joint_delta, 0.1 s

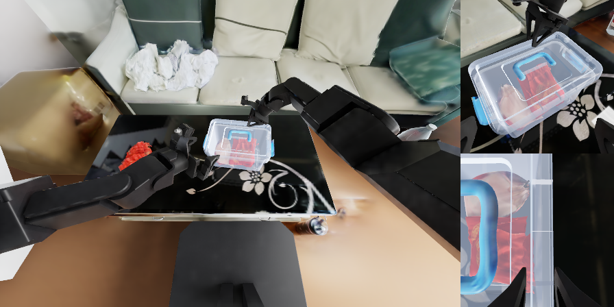R joints -57 7 46 -28 -11 66 27, 676 -59 187, 6 50 -87, 99 -14 -1, 24. L joints 29 -52 -74 126 45 31 -20, 460 108 310, 67 -57 -47, -64 -76 0, 98. Torso joints 140. Base. Camera 217 27 696, 50 1 -86, 0 -100 -1

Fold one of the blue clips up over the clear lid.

R498500500501501501498476 L500500500500500500500502 B500500500
